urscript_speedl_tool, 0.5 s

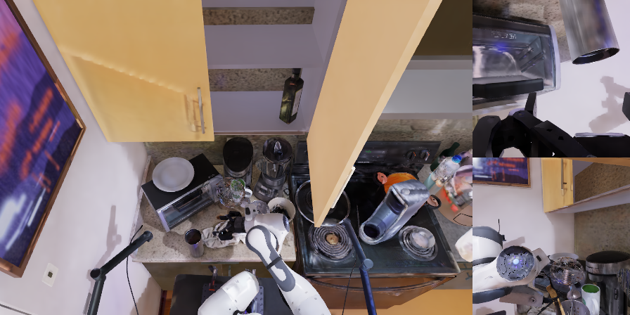R -90 1273 586, -86 48 19, -32 -20 -92, 83. Camera 1528, 0 79 61, 100 0 0

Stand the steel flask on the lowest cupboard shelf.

speedl(in_tool([0.049, 0.040, 0.093, -0.18, 0.04, -0.25]), a=5)
rq_move(0)
